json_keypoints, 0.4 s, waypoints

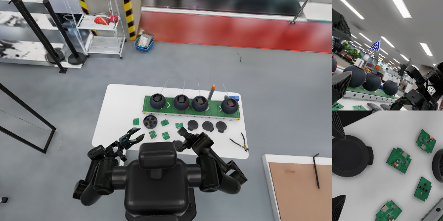R 323 -161 34, 29 35 -89, 77 -63 1, 96. L 354 110 198, 52 -83 20, -28 -38 -88, 59. Camera -147 -27 1395, 48 -2 -88, -2 -100 1
{"right": {"points": [287.8, -202.9, 140.7, 278.2, -124.7, 33.3, 367.7, -197.9, 34.2]}, "left": {"points": [292.5, 210.2, 175.0, 343.5, 95.2, 163.7, 365.5, 125.1, 233.1]}}

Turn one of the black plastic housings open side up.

{"right": {"points": [264.3, -198.9, 137.7, 250.7, -121.3, 30.3, 343.8, -189.8, 31.2]}, "left": {"points": [306.5, 204.8, 178.1, 344.9, 85.4, 164.9, 366.3, 109.8, 235.6]}}
